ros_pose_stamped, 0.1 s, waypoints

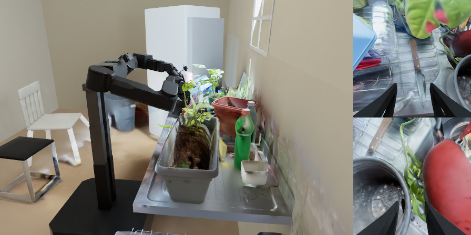R 425 176 111, 27 41 -87, 58 -79 -19, 38. L 389 402 171, 66 -5 -75, -7 -100 1, 48. Camera 545 -1481 608, -10 93 -34, 99 11 0
right_pose: {position: {x: 0.4245, y: 0.1755, z: 0.1112}, orientation: {x: -0.927, y: -0.277, z: -0.192, w: 0.162}}
right_gripper: {position: 0.0382}
left_pose: {position: {x: 0.3890, y: 0.4015, z: 0.1713}, orientation: {x: 0.935, y: -0.033, z: 0.353, w: 0.016}}
left_gripper: {position: 0.0478}

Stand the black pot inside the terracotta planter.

right_pose: {position: {x: 0.4243, y: 0.1778, z: 0.1083}, orientation: {x: -0.927, y: -0.280, z: -0.191, w: 0.161}}
right_gripper: {position: 0.0348}
left_pose: {position: {x: 0.3886, y: 0.4016, z: 0.1704}, orientation: {x: 0.935, y: -0.033, z: 0.353, w: 0.017}}
left_gripper: {position: 0.0482}
